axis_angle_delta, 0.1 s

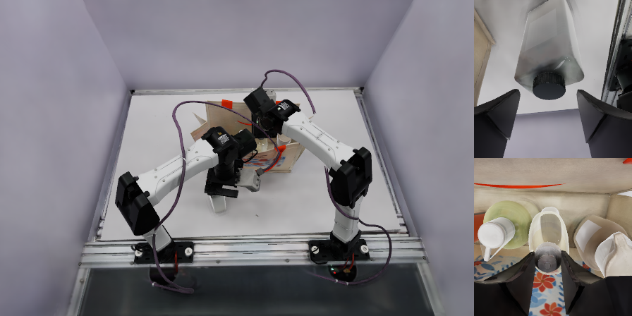R 377 -43 188, 56 4 -83, 3 -100 -2, 30. L 185 121 185, -1 1 -100, -99 17 1, 68. Camera -167 50 963, 50 0 -87, -1 -100 0

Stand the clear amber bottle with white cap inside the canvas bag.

right position: -0.1 -0.4 -0.2; rotation: -0.93 0.34 -0.15 1.2; gripper: 0.0
left rotation: -0.81 -0.58 0.00 0.1
